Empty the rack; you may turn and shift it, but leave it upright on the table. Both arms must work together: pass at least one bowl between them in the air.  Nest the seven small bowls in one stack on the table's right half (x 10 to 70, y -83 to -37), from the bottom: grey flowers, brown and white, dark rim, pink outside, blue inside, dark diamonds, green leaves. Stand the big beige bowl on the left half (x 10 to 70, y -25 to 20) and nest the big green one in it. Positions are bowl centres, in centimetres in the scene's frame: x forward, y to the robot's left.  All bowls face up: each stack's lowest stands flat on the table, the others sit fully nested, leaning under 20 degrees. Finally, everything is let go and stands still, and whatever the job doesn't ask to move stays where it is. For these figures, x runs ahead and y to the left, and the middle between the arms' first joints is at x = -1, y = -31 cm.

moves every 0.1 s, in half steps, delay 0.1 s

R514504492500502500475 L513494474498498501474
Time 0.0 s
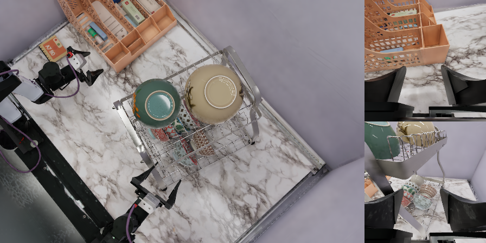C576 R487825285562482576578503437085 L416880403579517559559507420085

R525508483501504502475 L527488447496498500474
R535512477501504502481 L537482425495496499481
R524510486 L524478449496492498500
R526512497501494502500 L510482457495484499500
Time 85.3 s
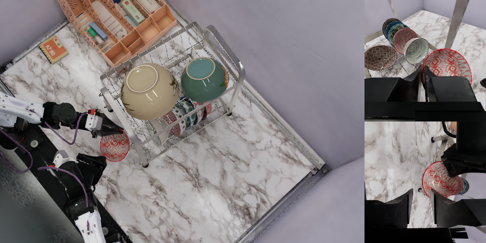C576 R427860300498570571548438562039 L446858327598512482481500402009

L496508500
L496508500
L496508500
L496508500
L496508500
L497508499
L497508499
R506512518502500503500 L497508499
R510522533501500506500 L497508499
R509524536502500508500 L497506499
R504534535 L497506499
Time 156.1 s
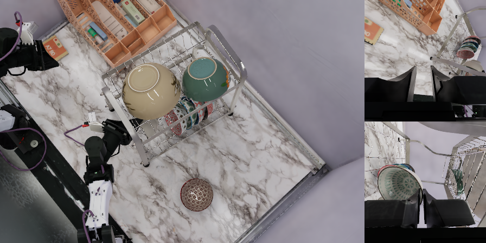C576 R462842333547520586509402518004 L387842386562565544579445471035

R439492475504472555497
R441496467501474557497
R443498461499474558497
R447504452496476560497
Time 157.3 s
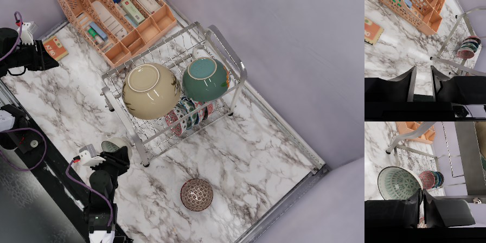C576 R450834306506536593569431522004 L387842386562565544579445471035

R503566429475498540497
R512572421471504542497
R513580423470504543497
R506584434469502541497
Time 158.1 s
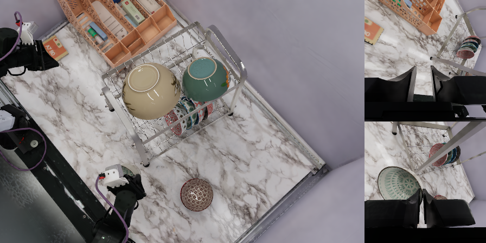C576 R462843285509553585589458517004 L387842386561565544579445471035

R549518474472514547497
R552516481476512546497
R539518487480508542497
R537520488485506541497
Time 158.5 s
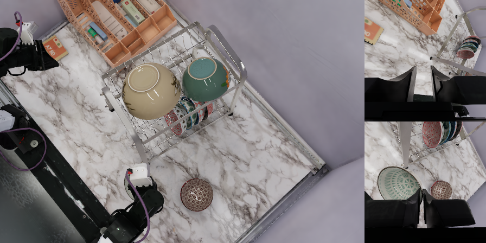C576 R476843280513565575596474505004 L387842386561565544579445471035

R539520487486506540497
R549516485489510541497
R556522486489512541497
R554530485490510543497
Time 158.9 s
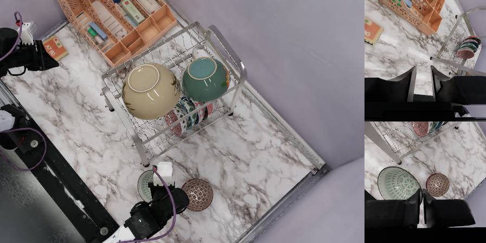C576 R489843277513572568599485497004 L387842386561565544579445471035

R551534484491510544497
R524528490495506540497
R523532491497506539497
R522538490496508541497
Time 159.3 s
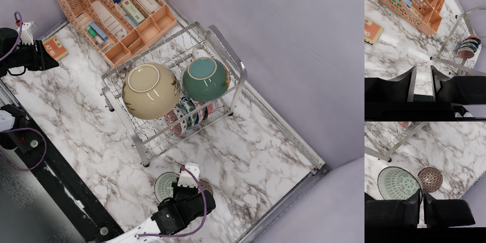C576 R502846274512577562599495488004 L387842386561565544579445471035

R539544487497512546497
R524542490498510540497
R519550493496508541497
R513550495496508541497
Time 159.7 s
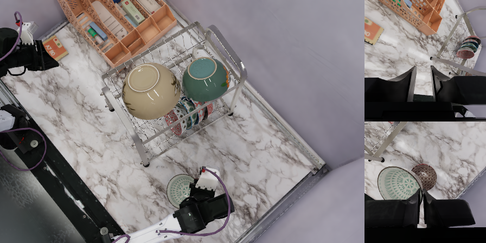C576 R512850272509581558598503481004 L387842386561565544579445471035

R523552496494510541497
R518554492495512540497
R502556492493510539497
R492548493493510536497
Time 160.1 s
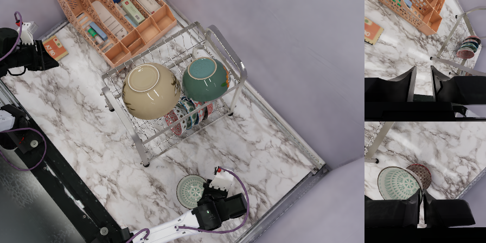C576 R521855271505583556597510477004 L387842386561565544579445471035

R488542495492510535497
R485542495494510534497
R481540495494510534497
R478538494496508533497
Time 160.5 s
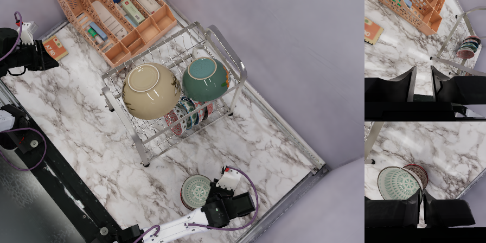C576 R525859271503585553596512474004 L387842386561565544579445471035

R478534494496508533497
R478534494496508533497
R475536493496508533497
R471532494495508531497
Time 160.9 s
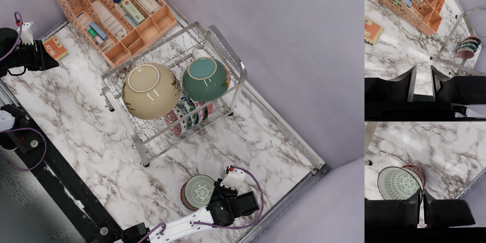C576 R527861271503586552595514472004 L387842386561565544579445471035

R466528494497508530497
R465522495498506529497
R463520496500506528497
R463520496500504528497
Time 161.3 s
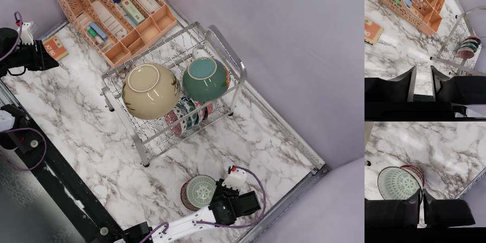C576 R528863271503586551595514471004 L387842386561565544579445471035

R463522496500504528497
R465520495499504526497
R469512499500504521497
R476504502504502514497
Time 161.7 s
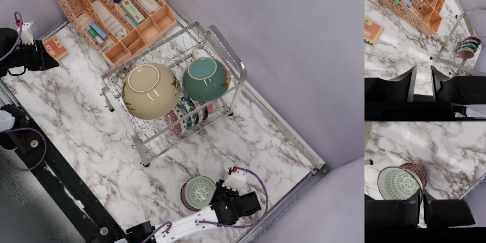C576 R526865270498587549593520468004 L387842386561565544579445471035

R484498505505500509497
R489498504505498504497
R495500503
hold
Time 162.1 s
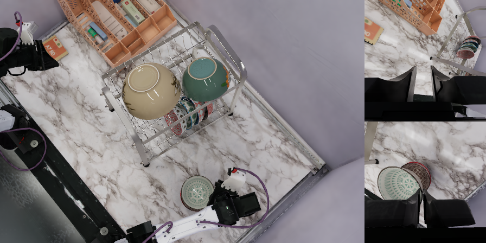C576 R524865270494586550591525468004 L387842386561565544579445471035

hold
hold
hold
R501522497
R502544496
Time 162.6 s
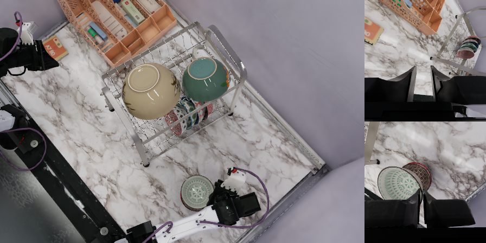C576 R524865271493586551591526468004 L387842386561565544579445471035

R504558495501500497497
R510560497501500495497
R514554501502500492497
R515548503502500492497
